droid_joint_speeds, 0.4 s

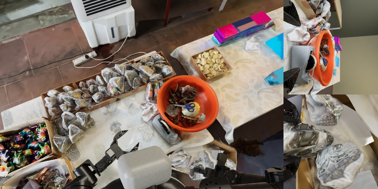R joints -67 -88 140 -112 -118 -3 -7, 130 -373 -34, 16 25 -95, -41 -86 -29, 69. L joints 13 50 -40 -115 20 -13 2, 341 30 178, 66 -74 -14, -75 -66 -6, 92. Camera 40 10 1389, 42 -3 -91, -5 -100 1

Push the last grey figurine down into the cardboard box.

[-0.10, -0.13, -0.09, -0.06, 0.00, 0.21, -0.08, 0.69, 0.00, 0.00, 0.00, 0.00, 0.00, 0.00, 0.00, 0.00]
